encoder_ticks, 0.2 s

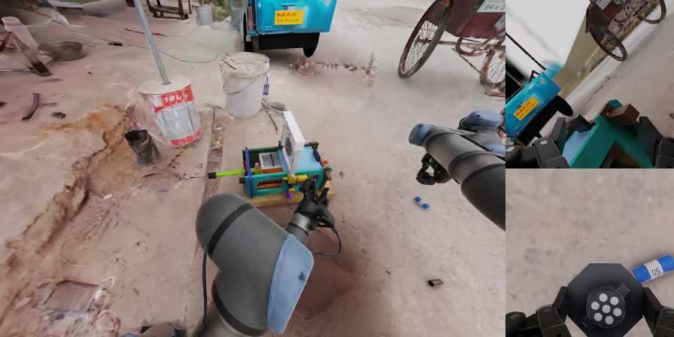R joints -112 -130 -68 -69 85 68, 639 -736 105, 0 -9 -100, -100 2 0, 66. L joints -128 -140 -107 73 98 47, 517 -222 200, 86 -50 10, -28 -63 -73, 66. Camera 94 4 750, 66 6 -75, 6 -100 -3
771,565,1273,1259,3018,2820,66,592,451,833,2876,3163,2580,66

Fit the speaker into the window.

809,621,1228,1213,3074,2886,27,645,460,804,2940,2994,2390,66
